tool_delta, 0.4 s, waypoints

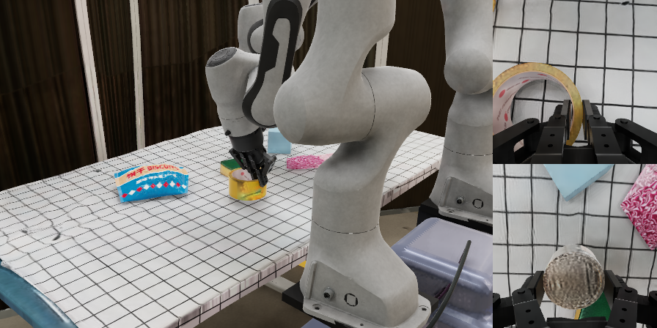R 22 439 1458, 0 100 0, 75 0 -67, 53. L 33 486 1172, 25 93 28, 75 -1 -66, 12. Camera 549, 0 36 93, 100 0 0

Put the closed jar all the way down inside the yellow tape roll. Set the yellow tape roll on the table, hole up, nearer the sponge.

R500500500500500500460 L498499510501500500516
